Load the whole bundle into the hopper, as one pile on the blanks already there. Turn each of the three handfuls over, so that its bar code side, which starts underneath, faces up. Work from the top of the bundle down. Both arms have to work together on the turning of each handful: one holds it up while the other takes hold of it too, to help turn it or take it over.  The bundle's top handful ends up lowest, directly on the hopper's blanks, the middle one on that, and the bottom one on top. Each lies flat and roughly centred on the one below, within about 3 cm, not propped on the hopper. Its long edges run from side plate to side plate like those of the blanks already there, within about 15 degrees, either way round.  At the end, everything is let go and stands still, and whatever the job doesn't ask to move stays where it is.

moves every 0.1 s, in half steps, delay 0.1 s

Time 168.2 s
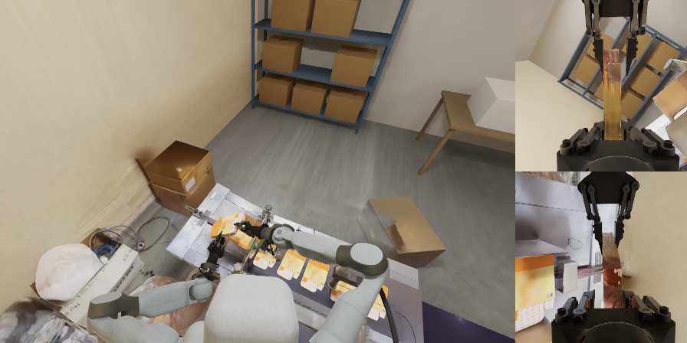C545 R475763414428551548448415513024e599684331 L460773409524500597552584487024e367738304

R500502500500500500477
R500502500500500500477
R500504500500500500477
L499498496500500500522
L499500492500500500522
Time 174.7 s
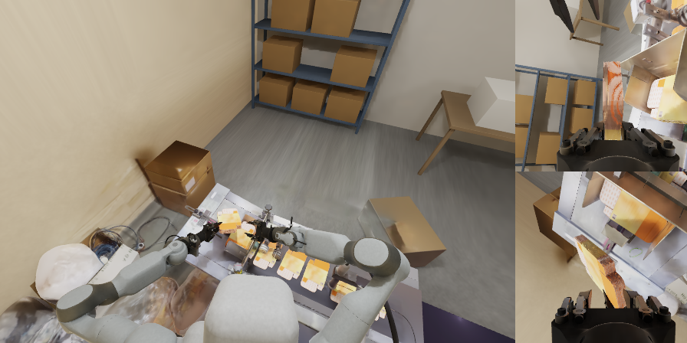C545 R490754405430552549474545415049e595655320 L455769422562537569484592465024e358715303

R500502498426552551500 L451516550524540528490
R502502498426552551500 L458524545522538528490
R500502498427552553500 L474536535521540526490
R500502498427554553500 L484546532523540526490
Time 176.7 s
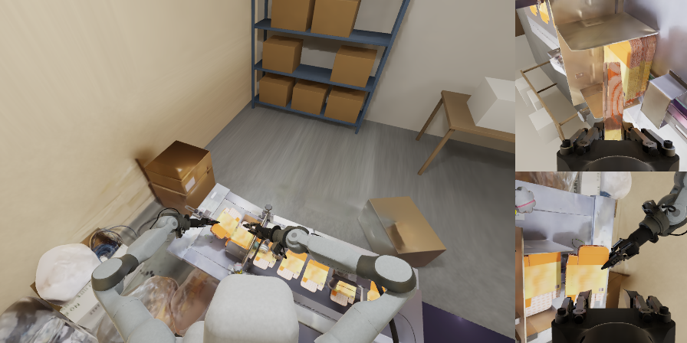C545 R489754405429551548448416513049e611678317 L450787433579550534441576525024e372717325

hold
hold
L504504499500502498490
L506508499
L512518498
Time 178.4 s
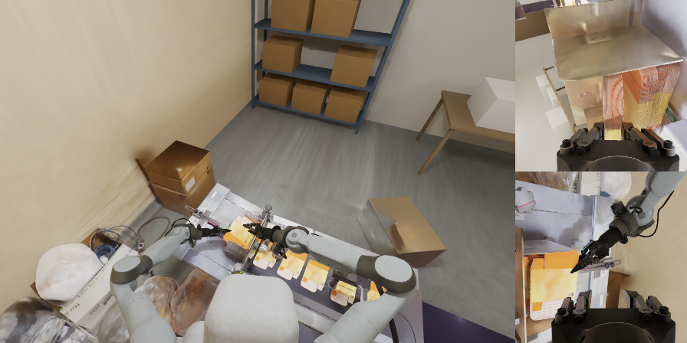C545 R489754405429551548448416513049e611678317 L467803428587540530453586522024e380725331

L501510494496498503521
L490510492489494508519
L480510492482490514506
L474500493481490516500
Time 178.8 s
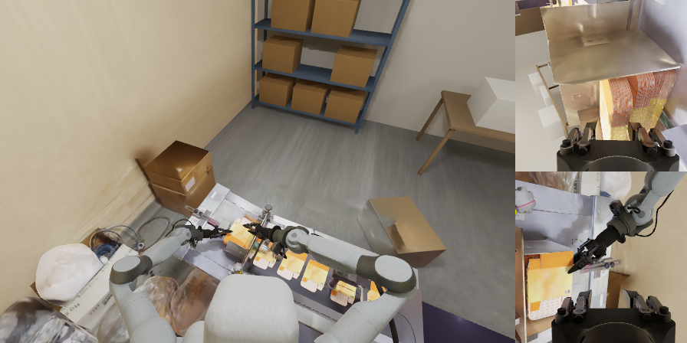C545 R489754405429551548448416513049e611678317 L464805428582549531446583511044e378722330

L476498492481490516500
L473490489483490516500
L473484485484490513500e478458490
L472460479491492508500e469454477
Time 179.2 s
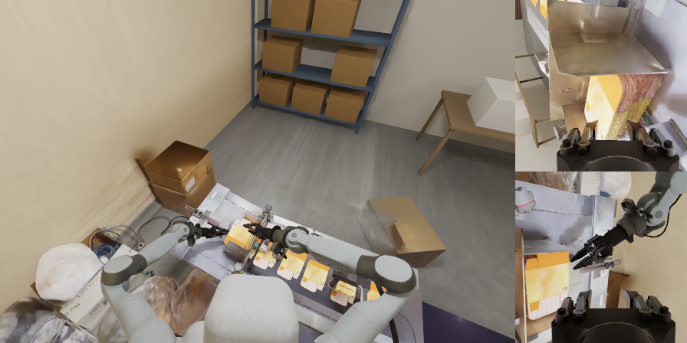C545 R489754405429551548448416513049e611678317 L459802427575559532439579498044e374717327

L470446471497496505500
L465444466
L469446463500500500500
L466446460
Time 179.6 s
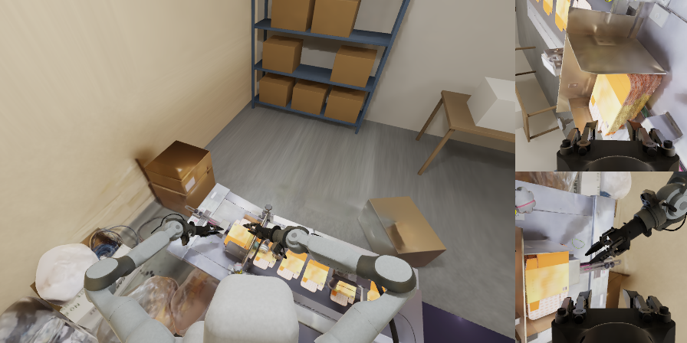C545 R489754405429551548448416513049e611678317 L452791422573560533438578495044e367710320

L461446455
L466454462
L473464466
L488480478
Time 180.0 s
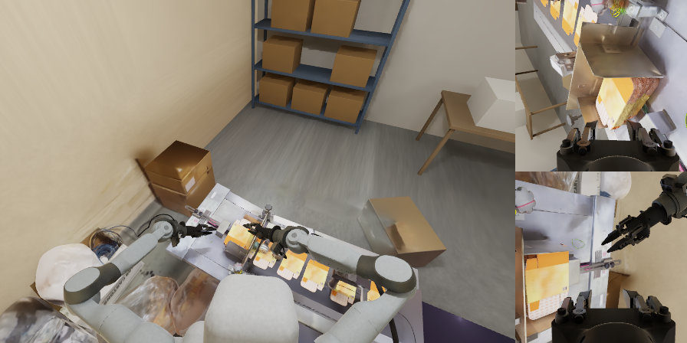C545 R489754405429551548448416513049e611678317 L445781416573560533438578495044e361706311

L493492487
L499502492
L497504493
L497506494e500490500
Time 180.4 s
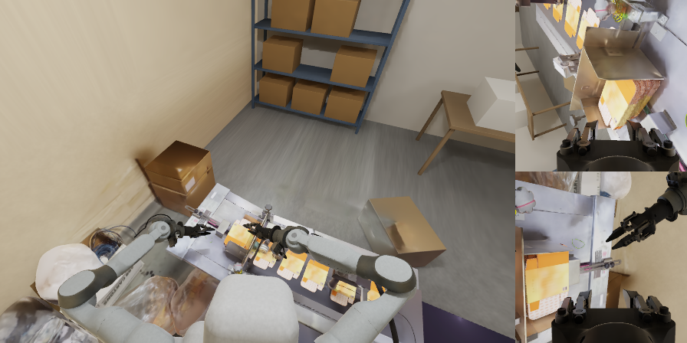C545 R489754405429551548448416513049e611678317 L444779415573560533438578496044e360705309

L497506494e500490500
L499506494
L499506494
L499506496
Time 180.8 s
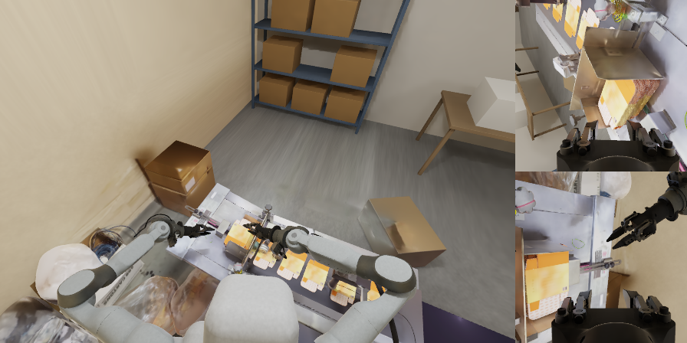C545 R489754405429551548448416513049e611678317 L444779414573560533438578496044e360704309

L499504496
L500504498
hold
hold
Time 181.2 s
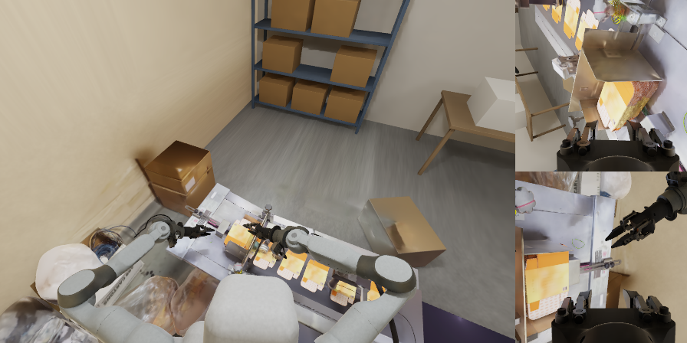C545 R489754405429551548448416513049e611678317 L444780414573560533438578495044e360704309

hold
hold
hold
hold
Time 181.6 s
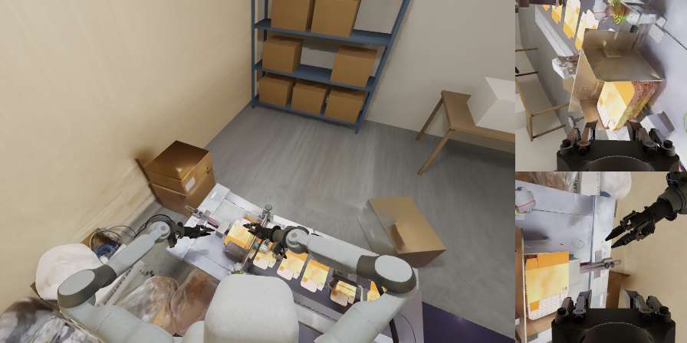C545 R489754405429551548448416513049e611678317 L444780414573560533438578495044e360704309

hold
hold
hold
hold
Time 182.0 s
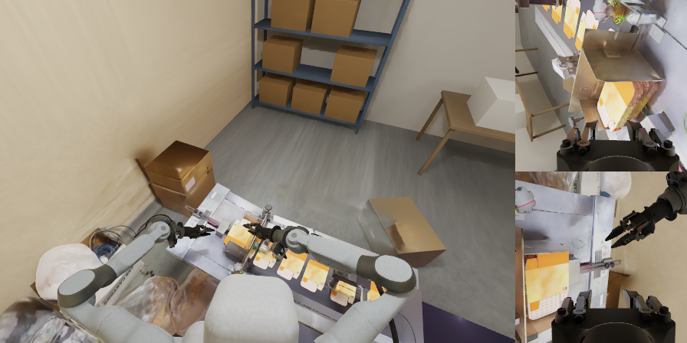C545 R489754405429551548448416513049e611678317 L444780414573560533438578495044e360704309

hold
hold
hold
hold
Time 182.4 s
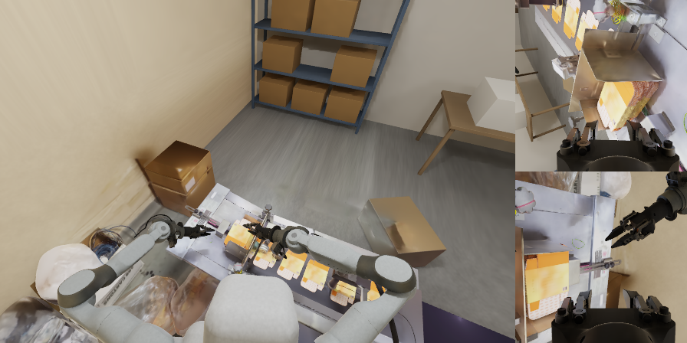C545 R489754405429551548448416513049e611678317 L444780414573560533438578495044e360704309

done
